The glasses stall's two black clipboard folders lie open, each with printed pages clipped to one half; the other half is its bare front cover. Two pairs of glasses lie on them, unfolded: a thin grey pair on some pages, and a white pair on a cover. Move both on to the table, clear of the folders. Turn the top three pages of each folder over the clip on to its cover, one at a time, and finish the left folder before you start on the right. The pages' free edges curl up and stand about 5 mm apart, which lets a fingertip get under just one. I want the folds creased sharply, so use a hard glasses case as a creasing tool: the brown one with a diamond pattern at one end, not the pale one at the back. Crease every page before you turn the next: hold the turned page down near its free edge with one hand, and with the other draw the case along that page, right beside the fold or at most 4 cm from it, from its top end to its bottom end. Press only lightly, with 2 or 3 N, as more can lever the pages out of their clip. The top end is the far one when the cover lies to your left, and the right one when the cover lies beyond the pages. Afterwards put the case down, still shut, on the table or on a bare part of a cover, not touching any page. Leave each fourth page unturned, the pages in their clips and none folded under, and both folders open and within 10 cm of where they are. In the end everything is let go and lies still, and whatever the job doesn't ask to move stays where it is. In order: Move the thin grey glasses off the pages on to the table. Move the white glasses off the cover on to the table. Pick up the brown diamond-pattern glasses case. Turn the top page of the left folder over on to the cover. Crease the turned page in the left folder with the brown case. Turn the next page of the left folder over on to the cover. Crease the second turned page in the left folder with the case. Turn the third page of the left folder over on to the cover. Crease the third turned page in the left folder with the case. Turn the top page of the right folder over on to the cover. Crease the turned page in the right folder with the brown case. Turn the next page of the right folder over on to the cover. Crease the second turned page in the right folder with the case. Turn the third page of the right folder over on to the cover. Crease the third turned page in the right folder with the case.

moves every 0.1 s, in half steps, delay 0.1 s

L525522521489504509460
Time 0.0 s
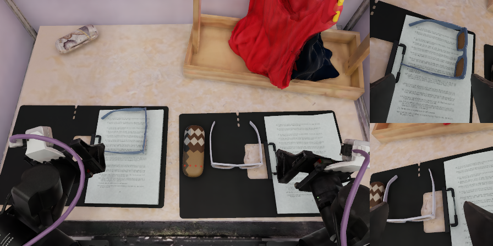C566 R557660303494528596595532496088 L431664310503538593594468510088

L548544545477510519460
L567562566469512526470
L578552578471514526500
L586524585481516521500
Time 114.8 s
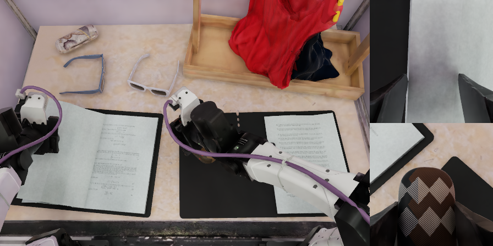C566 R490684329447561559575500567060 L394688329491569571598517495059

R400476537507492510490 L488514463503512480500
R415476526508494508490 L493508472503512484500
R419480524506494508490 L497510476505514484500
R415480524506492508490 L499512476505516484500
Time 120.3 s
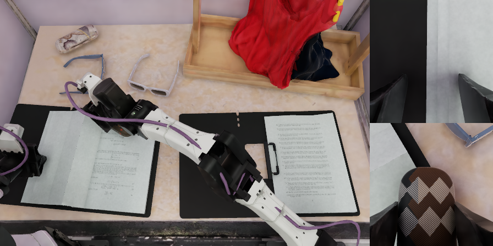C566 R428701352435560547559501581060 L378705321506562578599502490059

R492550502502500500490 L522534471482502493500
R490546495 L524536471482500491500
R490550491498498496490 L524536471482500491500
R491548479496496494490 L526536471483500489500
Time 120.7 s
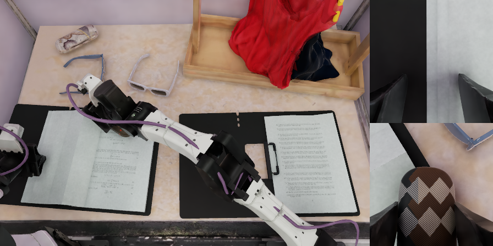C566 R427702353434557548559501581060 L377705321506562578599504490059

R491546472496494492490 L526536469483502489500
R492546454495490490490 L528536469483502489500
R489544439495486488490 L528536469483502489500
R486544419493480488490 L528536469483502489500
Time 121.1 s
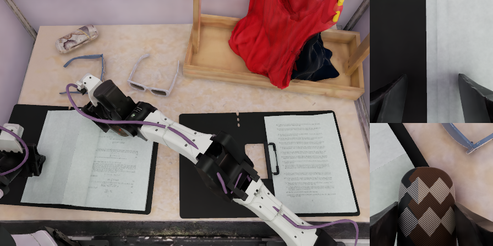C566 R426702354433556548559500581060 L377705321505562578599504490059

R487542399491474485490 L528536469483502489500
R486540381487468483490 L530536470483502487500
R483538365485462481490 L530536470483502487500
R480534357483460483490 L530538470483502487500
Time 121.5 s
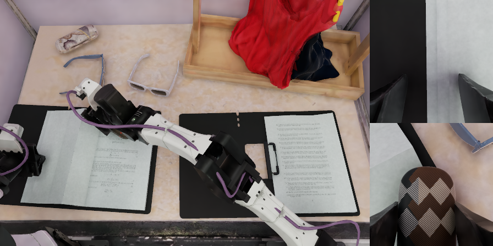C566 R426703351432556547555496583060 L377705321505562578599504490059

R482534355481458483490 L530536470483502487500
R482538353479458485490 L530538470483502487500
R484536353479458485490 L530536470483502487500
R486536351479460485490 L530536470483502487500
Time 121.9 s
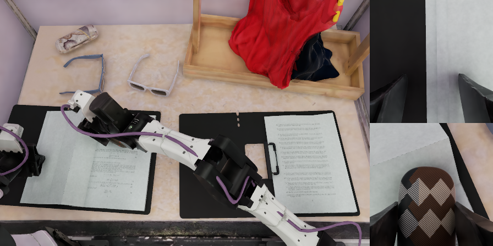C566 R424703341429558540545494589060 L377705321505562578599505490059

R488534347481460485490 L530536470483502487500
R488536345481458487490 L530536470483502487500
R490536345481458487490 L530536470483502487500
R492534349481458487490 L530536470483502487500
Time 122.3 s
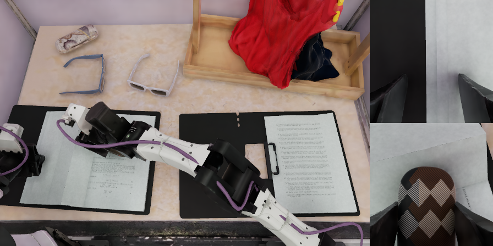C566 R422702331427560532535493594060 L376705321505562578599505490059

R492538351481460487490 L532536470483502487500
R494532349481460487490 L532536470483502487500
R496532348481460487490 L532538470481502487500
R498532344481458487490 L532538470481502487500
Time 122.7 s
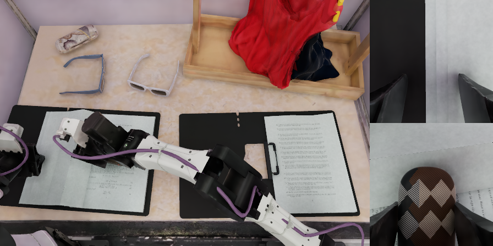C566 R421702322425561524524492597060 L376705321504562578599505490059

R500532346481458487490 L532538468481502487500
R502532348481458487490 L532538470481500487500
R506532350481458485490 L532536470481502487500
R510532350481458485490 L532536470481502485500
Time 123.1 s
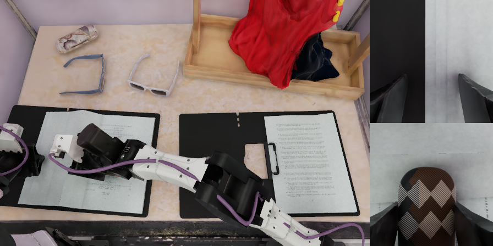C566 R419702311423562515513492599060 L376705321504562579599506490059

R512532348481456483490 L530538468481500485500
R516534349481456483490 L532536468483500485500
R520538351481456483490 L534536470483502485500
R524538353481458481490 L534538470481502485500
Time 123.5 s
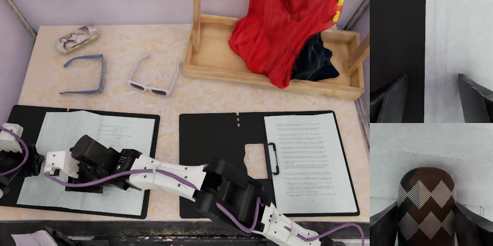C566 R417702301422563505499492600059 L376705321504562579599506490059

R526542355481458481490 L534538468481502485500
R529540375481466481490 L534538468481502485500
R532544380481468481490 L534538468481502485500
R534544382481468479490 L534538468481502485500
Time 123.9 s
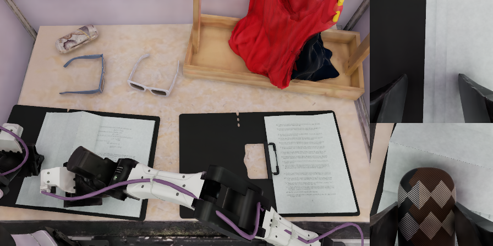C566 R416702292423563496488491599059 L376705321504561579599506490059

R534542382481468479490 L534538468481502485500
R534542390481472479490 L534538468481502485500
R535540398481476479490 L534538468481502485500
R535538408481480481490 L534538468481502485500
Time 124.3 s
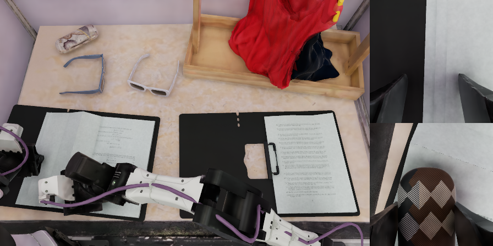C566 R416702286423564491480490598059 L376705321504561579599506490059

R536534418481484481490 L534538468481502485500
R538530424481484481490 L536538468481502485500
R542514430481486481490 L534538468481502485500
R544498434481486481490 L534538468481502485500
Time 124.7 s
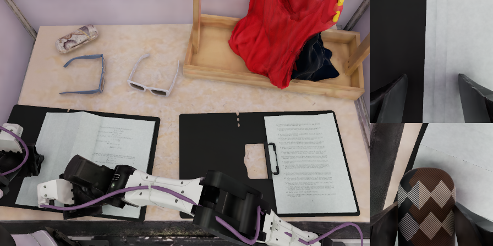C566 R416703285424564489479491597059 L376705321504561579599506490059

R543498436481488481490 L534538468481502485500
R539496444483490483490 L534538468481502485500
R532498456487494487490 L534538468481502485500
R528500461489496489490 L534538468481502485500
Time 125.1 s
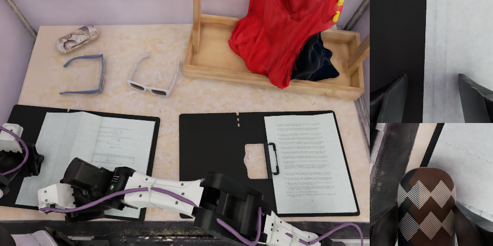C566 R418703281427566484475495597059 L376705321504561579599506490059

R500500500500500500490 L534538468481502485500
L534538468481502485500
L534538468481502485500
L534538468481502485500
L534538468481502485500
L536538468481502485500
L536538468481502485500
L534538468481502485500
L534538468481500485500
L534538468481502485500
L534538468481502485500
L534538468481502485500
R500500494498500508490 L534538468481502485500
R501500490495498516490 L534538468481502485500
R503502488493498522490 L534538468481502485500
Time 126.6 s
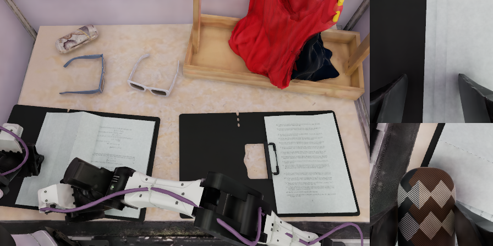C566 R418703281426566484475494597059 L376705321504561579599506490059

R503502484491498526490 L534538468481502485500
R501504480489496527490 L534538468481502485500
R501504476487496527490 L534538468481502485500
R507480480487496521490 L534538468481502485500
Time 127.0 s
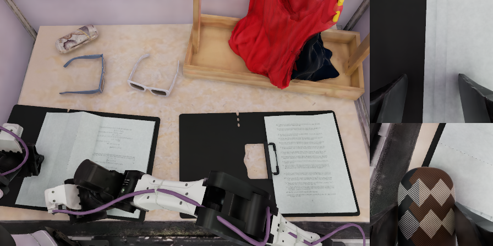C566 R418703281419556485476491597059 L376705321504561579599506490059

R511456485487496513490 L534538468481502485500
R519424491488496503490 L532500472481502485500
R524392499490496499490 L527462475481502485500
R530362510494500498490 L523428477481500485500
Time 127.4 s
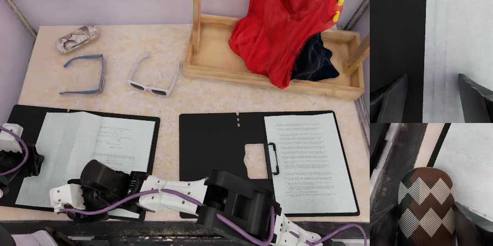C566 R419701279417552481474494596059 L377705320505563577599505490059

R527340519498504498490 L510392493489500489500
R546366538500520500490 L488394503500486498500
R569408550498536498490 L478416503504472498500
R568460542496534494490 L486456495502474496500
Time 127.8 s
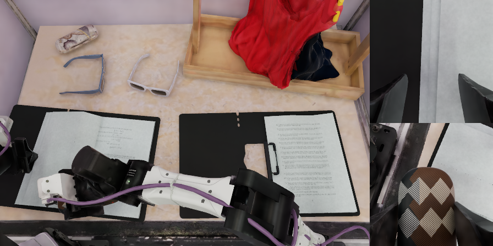C566 R421681281416551483477493597059 L377693319505567574600501493059

R574498546494542492490 L480478495504464494500
R569512552494550494490 L472488497506458498500
R583516558494558496490 L462494496510448501500
R580494570498564504490 L456492500514444505500
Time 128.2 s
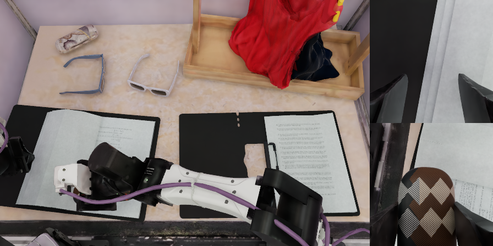C566 R432682286417556496493496600059 L375693316495569572600499509059

R574470580501566512490 L450488505518442507500
R570462582503568514490 L447486509520442509500
R570468580503568514490 L445482511521442511500
R574478576503568512490 L445482515521442511500
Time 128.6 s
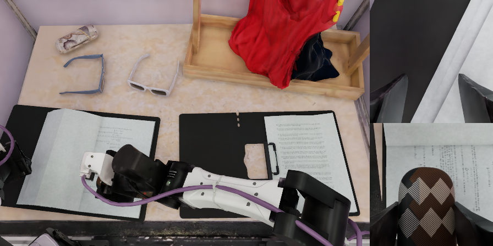C566 R444683294420557518520497598059 L370698312475569568594499535059

R578486576501568510490 L445480515521442511500
R582488576501570510490 L443480513521442513500
R584486579503570510490 L455480514519456511500
R586484577503570510490 L467476516518472509500
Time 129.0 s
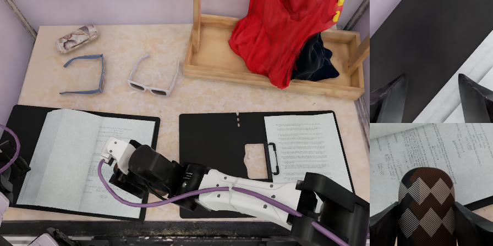C566 R455684302428557539545497589059 L365700311457566561582501557059

R588484575503570510490 L477468521518484509500
R590486575504572508490 L483468523516492507500
R592490573504572508490 L489470521514496507500
R596494571504572506490 L491474522512498505500
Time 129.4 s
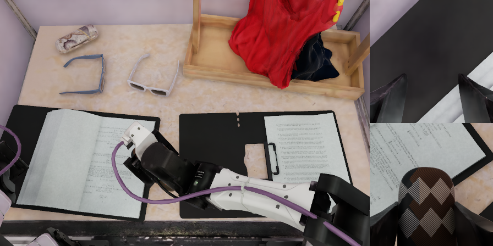C566 R465684311441556558569497573059 L362700311451564559577501564059

R603500568502570506490 L493476520512498505500
R607504566502572504490 L493478516508498504500
R611506562500572502490 L493482510506500504500
R613508560500570500490 L496486506
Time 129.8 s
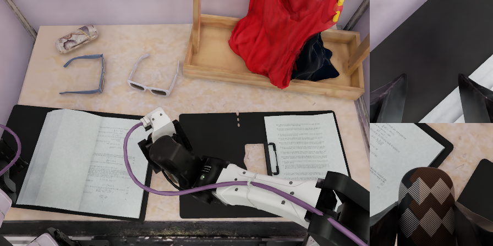C566 R476684320458554573586499550059 L362699313449562560576499565059

R615510556500570498490 L494488506
R615510556500570498490 L496490506
R606528550500566498490 L496492504
R596542545502562498490 L498492504
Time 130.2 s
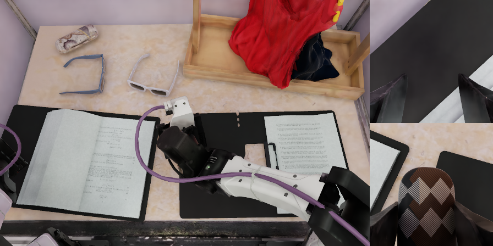C566 R489685328480555581597500524059 L362698313449561561576499565059

R570540534502546496490 L498494504
R553558521502534494490 L498494504
R540560510502522494490
R534560508502518494490
